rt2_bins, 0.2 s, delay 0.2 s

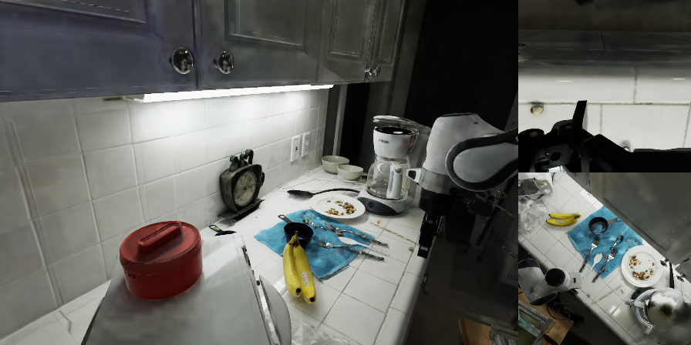R 276 -224 78, -1 1 -100, 17 99 1, 83. Camera 395 525 506, 41 -85 -34, -90 -44 2

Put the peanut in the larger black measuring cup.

0 128 128 128 128 128 128 0
